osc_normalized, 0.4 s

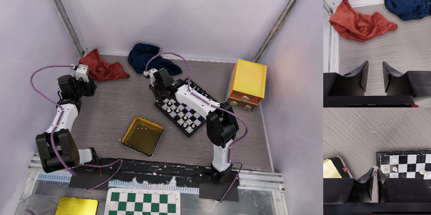R 356 21 124, 44 43 -79, 71 -70 1, 10. L 372 362 166, 90 -13 -41, -15 -99 0, 32. Camera -195 -34 991, 49 3 -87, 8 -100 1

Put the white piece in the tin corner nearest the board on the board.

[0.088, -0.079, -0.330, -0.008, 0.014, -0.046, 1.00, 0.000, 0.000, 0.000, 0.000, 0.000, 0.000, 0.26]
